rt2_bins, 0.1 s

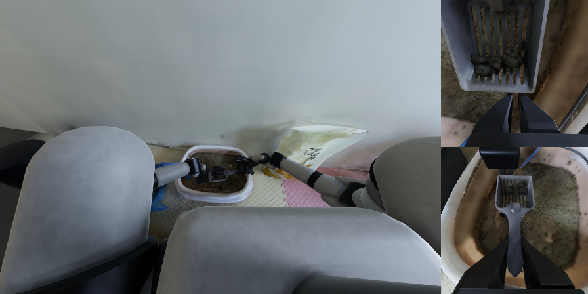R 461 -43 130, -6 67 -74, 99 13 3, 21. L 418 135 90, 3 -17 -99, -99 -16 0, 9. Base. Camera 64 59 753, 69 -1 -72, 0 -100 1

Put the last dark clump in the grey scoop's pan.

0 128 128 128 128 128 128 255 128 126 128 128 128 129 232 128 128 128
